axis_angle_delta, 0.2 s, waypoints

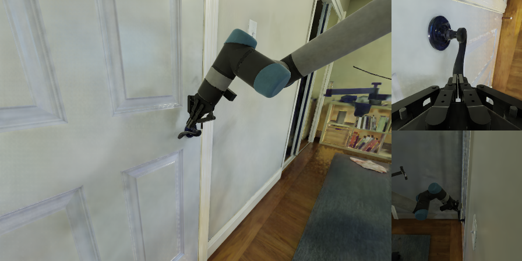R 769 124 187, 51 14 -85, -86 7 -50, 2. Camera 403 522 335, 62 -72 -31, -75 -66 1

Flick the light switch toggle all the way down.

position: -0.2 0.0 0.2; gripper: 0.0
